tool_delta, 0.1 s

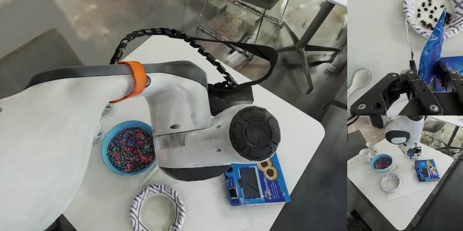R 107 574 234, 1 92 38, 100 -1 -1, 34. Camera 702, 0 89 46, 100 0 0

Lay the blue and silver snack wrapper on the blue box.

R484534497500502502466
